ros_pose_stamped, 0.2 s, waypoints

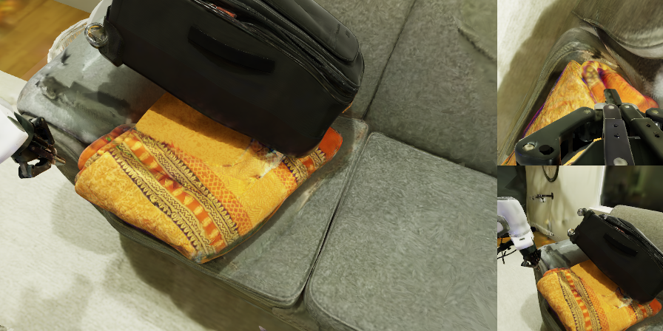R 492 201 198, 24 -6 -97, 84 51 18, 0. Camera 319 -344 840, 46 25 -85, 47 -88 0
pose: {position: {x: 0.4916, y: 0.2005, z: 0.1979}, orientation: {x: 0.495, y: 0.860, z: 0.033, w: 0.121}}
gripper: {position: 0.0004}

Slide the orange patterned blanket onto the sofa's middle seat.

pose: {position: {x: 0.5028, y: 0.2303, z: 0.1687}, orientation: {x: 0.454, y: 0.882, z: 0.064, w: 0.105}}
gripper: {position: 0.0000}
